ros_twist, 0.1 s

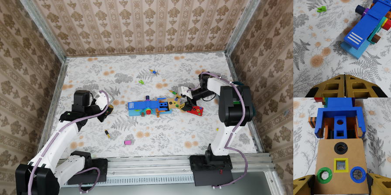R 315 -178 75, -3 78 -63, 100 3 -1, 60. L 261 179 150, 50 -56 -67, -75 -67 0, 0. Camera -138 -9 939, 49 1 -87, -3 -100 -2

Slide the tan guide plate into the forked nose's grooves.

right_twist: {linear: {x: 0.000, y: 0.000, z: 0.000}, angular: {x: 0.00, y: 0.00, z: 0.00}}
right_gripper: {position: 0.046}
left_twist: {linear: {x: 0.000, y: 0.000, z: 0.000}, angular: {x: 0.00, y: 0.00, z: 0.00}}
left_gripper: {position: 0.000}
